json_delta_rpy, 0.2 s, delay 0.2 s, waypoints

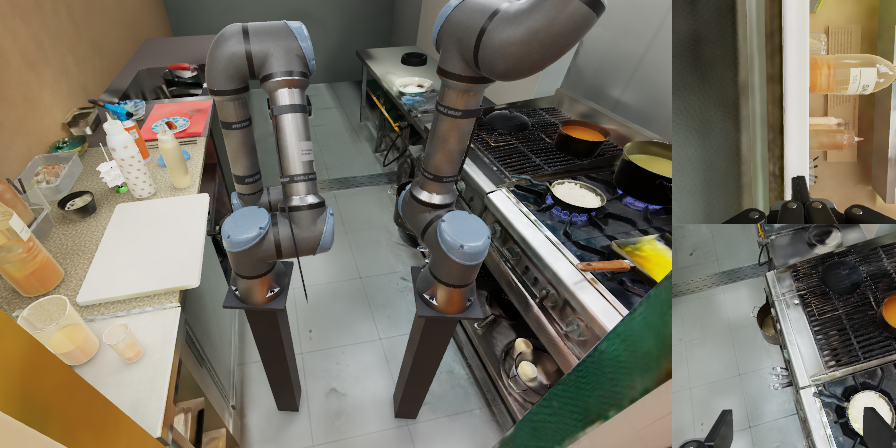R 378 -474 698, 48 2 -88, -1 -100 -3, 87. L 162 434 9, -26 97 0, -1 0 100, 0. Camera -564 3 728, 74 5 -67, 6 -100 -1

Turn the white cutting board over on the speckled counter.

{"left": {"position": {"x": -2.6, "y": 10.6, "z": 0.2}, "rotation": {"roll": -0.1, "pitch": 0.2, "yaw": 0.0}}}
